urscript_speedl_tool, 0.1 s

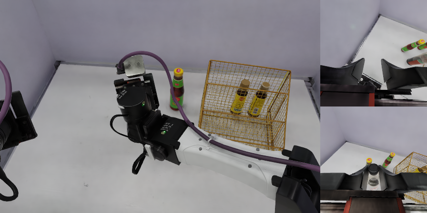R -60 496 477, -13 12 98, 98 -13 15, 30. L -330 455 324, -32 48 82, 93 0 36, 54. Camera 777, 0 77 64, 100 0 0

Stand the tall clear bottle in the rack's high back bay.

speedl(in_tool([-0.017, 0.044, -0.001, 0.07, -0.13, -0.14]), a=5) # right
rq_move(255) # right
speedl(in_tool([0.000, 0.000, 0.000, 0.00, 0.00, 0.00]), a=5) # left
rq_move(91) # left
